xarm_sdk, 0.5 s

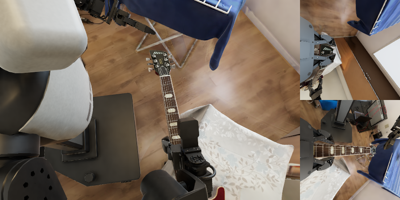R 343 -136 28, -1 50 -86, 100 1 0, 51. L 321 316 4, 87 -43 -26, -4 -58 81, 27. Camera 241 -220 749, 4 30 -95, 99 -13 0
right.set_servo_cartesian([343.1, -136.3, 27.9, -179.7, -30.3, 90.4])
right.set_gripper_position(470)
left.set_servo_cartesian([320.5, 316.3, 4.0, 107.8, -31.6, 54.1])
left.set_gripper_position(249)

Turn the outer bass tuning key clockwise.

right.set_servo_cartesian([358.2, -138.4, 29.4, -180.7, -30.1, 89.2])
right.set_gripper_position(96)
left.set_servo_cartesian([314.5, 301.0, -22.9, 104.1, -28.2, 57.6])
left.set_gripper_position(239)
